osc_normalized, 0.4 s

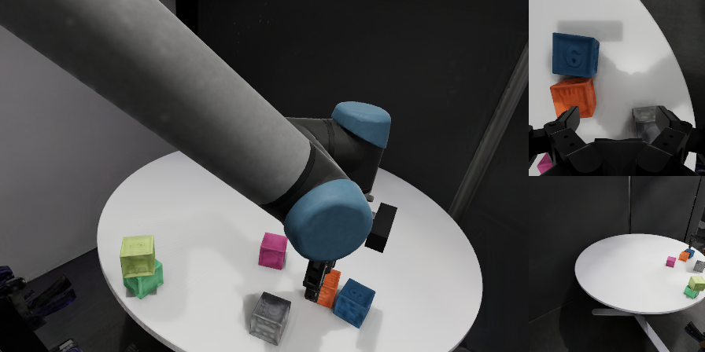R 531 -325 106, 0 0 -100, -99 -13 0, 85. Camera 115 -449 515, 75 47 -47, 58 -81 10

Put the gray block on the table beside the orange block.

[-0.306, 0.243, 0.001, 0.007, 0.009, 0.143, -1.00]
